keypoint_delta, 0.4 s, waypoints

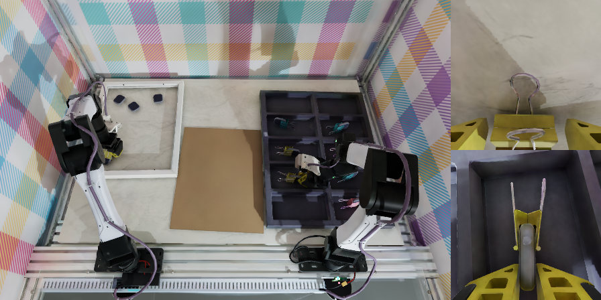R 255 929 432, -63 77 10, 15 0 99, 10. L -439 944 544, -3 98 -19, 98 -1 -20, 58. Camera 960, -1 86 51, 100 1 0

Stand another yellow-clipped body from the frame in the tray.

R500500501501500510498500490 L501502498492502504502500506
